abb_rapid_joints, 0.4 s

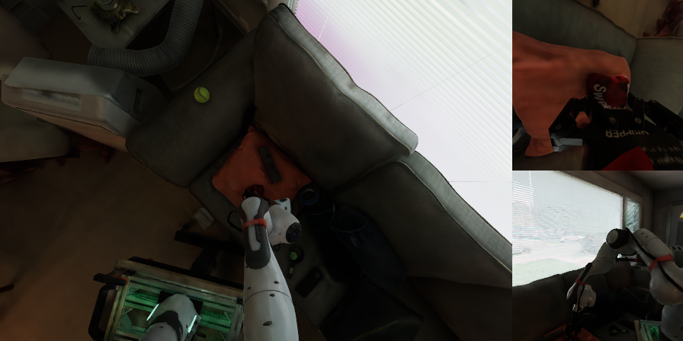R joints -56 53 27 -118 19 159 -37, 500 -172 185, 18 46 -87, 30 82 49, 75. Camera 556 -174 1133, 7 2 -100, 24 -97 0
MoveAbsJ [-56.4,53.4,26.8,-118.4,19.4,158.8,-37.4], vmax, fine, tool0;
g_MoveTo 75.2;

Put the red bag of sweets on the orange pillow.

MoveAbsJ [-55.6,55.6,26.3,-116.7,19.2,161.5,-37.4], vmax, fine, tool0;
g_MoveTo 35.5;
